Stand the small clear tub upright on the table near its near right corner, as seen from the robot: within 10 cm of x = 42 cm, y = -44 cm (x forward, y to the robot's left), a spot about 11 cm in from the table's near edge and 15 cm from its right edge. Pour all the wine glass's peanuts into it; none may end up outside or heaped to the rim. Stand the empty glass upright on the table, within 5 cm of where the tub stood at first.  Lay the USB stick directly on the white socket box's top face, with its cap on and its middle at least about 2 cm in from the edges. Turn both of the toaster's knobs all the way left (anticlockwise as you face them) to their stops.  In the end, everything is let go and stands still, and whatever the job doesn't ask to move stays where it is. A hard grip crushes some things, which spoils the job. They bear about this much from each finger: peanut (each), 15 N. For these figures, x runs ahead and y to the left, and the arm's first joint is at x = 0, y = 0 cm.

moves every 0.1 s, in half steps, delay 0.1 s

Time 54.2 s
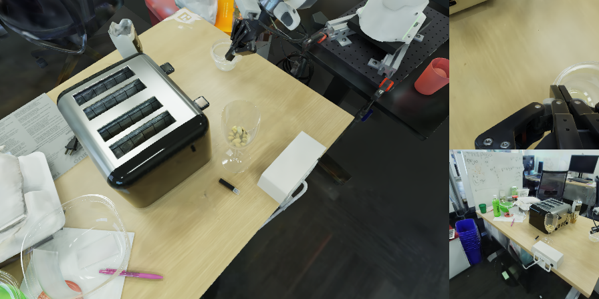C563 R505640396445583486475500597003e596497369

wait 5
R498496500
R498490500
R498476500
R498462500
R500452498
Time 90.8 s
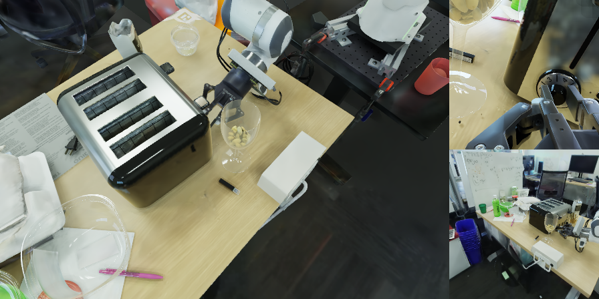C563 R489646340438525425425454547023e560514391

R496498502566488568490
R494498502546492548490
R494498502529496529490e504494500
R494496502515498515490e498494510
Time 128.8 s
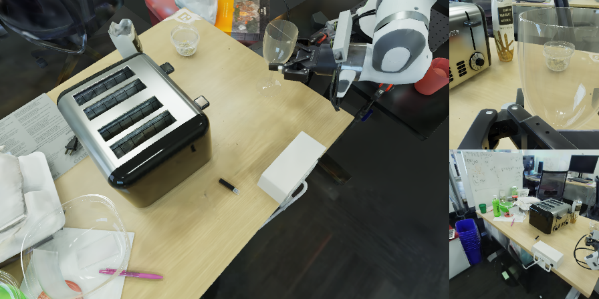C563 R533628386407520532532500595082e642508356

R502498500498500498505
hold
hold
hold
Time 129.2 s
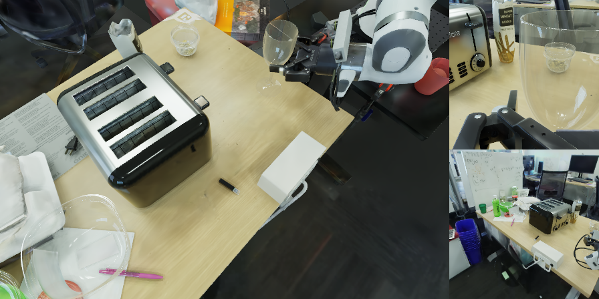C563 R533627386407520531532500595088e642508356

hold
hold
R502500504
R502500504
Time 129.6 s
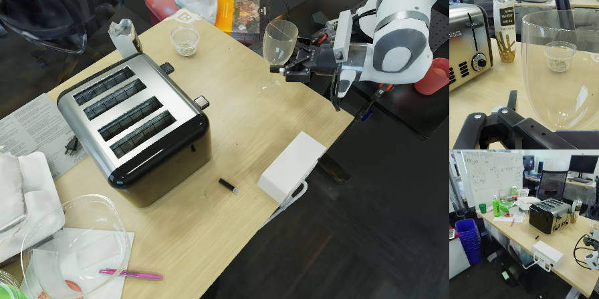C563 R533627385407520531532500595088e642507356

R514500507
R524498507
R550492496
R575486485
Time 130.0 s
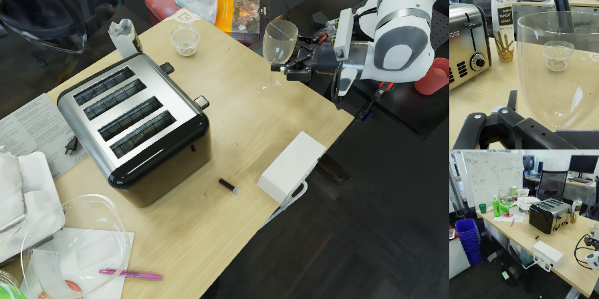C563 R535627386407521531532501595088e642505358

R587488461500502498500
R588488443500504494500
R565500414497510484500e478440545
R542512391493518474500
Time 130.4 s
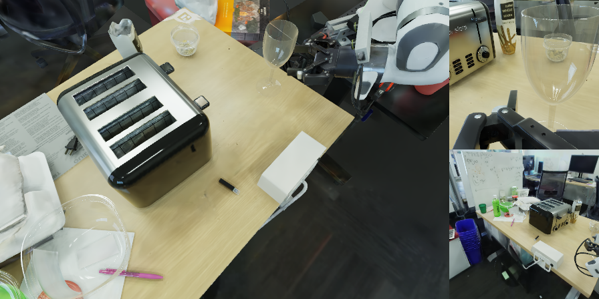C563 R547627379408526531533503594088e644499363

R497522364487524464500
R462528344486528453500
R430536337482528447500
R412540337482524443500
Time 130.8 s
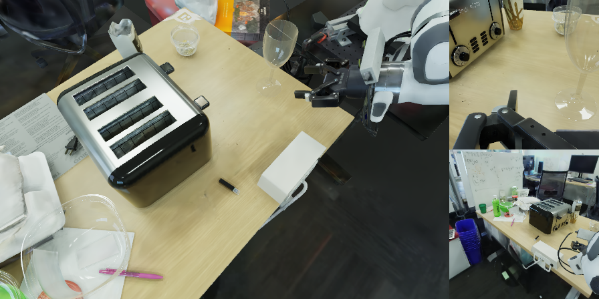C563 R545630358419545538544504590088e634493366

R404544338480518443500
R404550336478514445500
R404554334474510445500e365546475
R404560334474506447500e361560475
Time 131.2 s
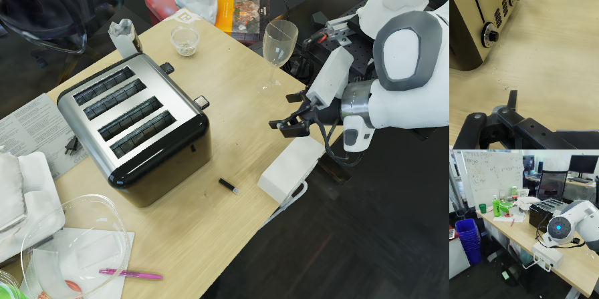C563 R530631337440571538555502584088e616493367

R404568336472502447500
R404576336472500447500
R417580351474500451500
R431584361476498457500
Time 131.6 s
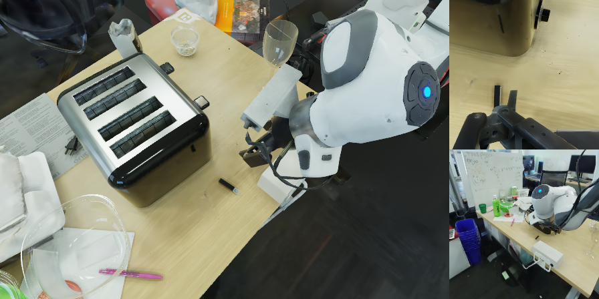C563 R513632317460588526558502581088e598498368

R458582392483498465500
R481576415491496474500
R504570440497496480500
R518562457501496484500
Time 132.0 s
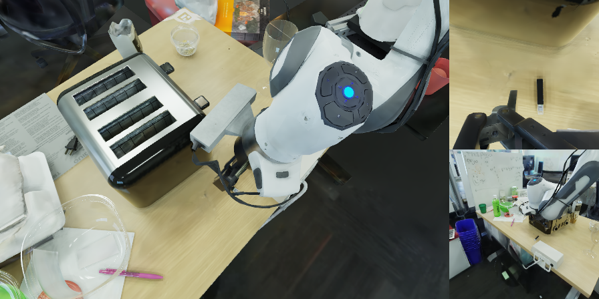C563 R504635306470594518559504581088e587505367

R525556467502496488500
R527554475502496488500
R527552479502498488500
R525552481502498488500
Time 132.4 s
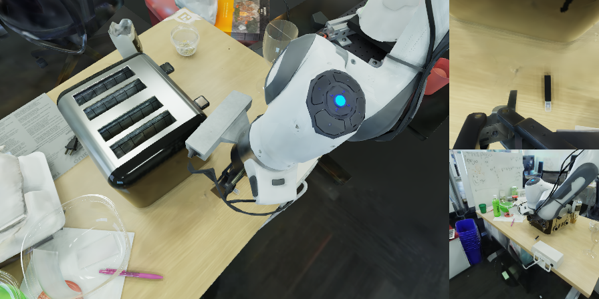C563 R505637304471594517558503581088e585507366

R521546485502498490500
R512538490502498494500
R504524496
R500510500
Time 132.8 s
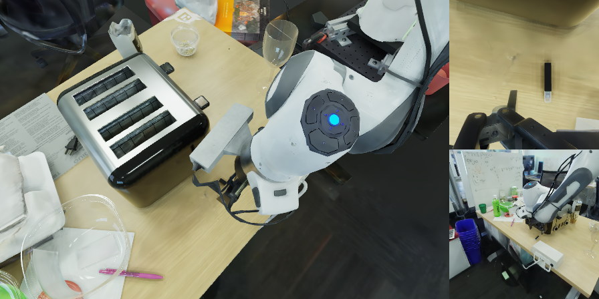C563 R507643302475595518558500582088e585511365

hold
R500492502
R502492502
R504494502
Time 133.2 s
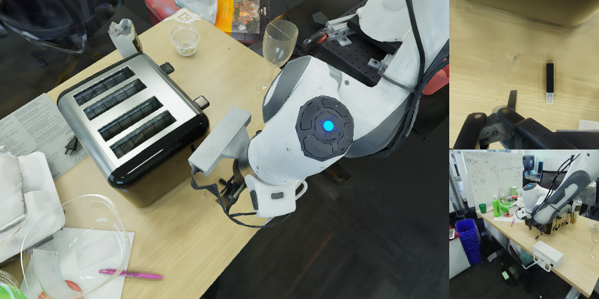C563 R507643302475595518558500582088e584512364

R504494504
R504494504
R504494504
R504494504
R504496504
R504496504
R504498504
R504498504
